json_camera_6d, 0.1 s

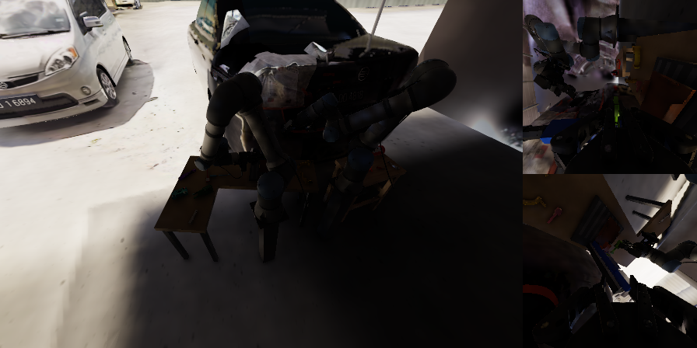R 141 -259 1143, -71 40 58, -60 11 -80, 50. L 19 -118 1220, 96 -11 24, -8 73 68, 11. Camera 1448, 0 -70 -71
{"right": {"position": [0.141, -0.259, 1.143], "rotation": [0.381, 0.910, -0.162, -0.596, 0.108, -0.796], "gripper": 0.050}, "left": {"position": [0.019, -0.118, 1.220], "rotation": [0.252, 0.672, -0.697, -0.085, 0.732, 0.676], "gripper": 0.011}}

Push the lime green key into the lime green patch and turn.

{"right": {"position": [0.141, -0.259, 1.143], "rotation": [0.381, 0.910, -0.163, -0.597, 0.108, -0.795], "gripper": 0.050}, "left": {"position": [0.023, -0.118, 1.227], "rotation": [0.246, 0.689, -0.681, 0.001, 0.703, 0.711], "gripper": 0.000}}
